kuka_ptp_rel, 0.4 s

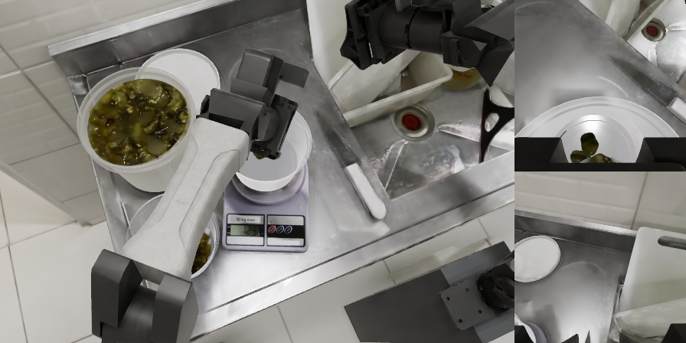R joints 14 92 84 -28 -1 -1, 440 -222 220, 78 21 -59, 25 -97 0, 46. L joints -42 132 121 -50 10 3, 375 -42 91, 25 -45 -86, -75 -65 12, 22. Camera 84 99 764, 35 -14 -92, -38 -93 0

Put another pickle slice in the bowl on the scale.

R: GRIP(45.3)
L: PTP_REL {A1 -0.02, A2 1.16, A3 0.02, A4 0.47, A5 -0.17, A6 0.03}
L: GRIP(21.5)
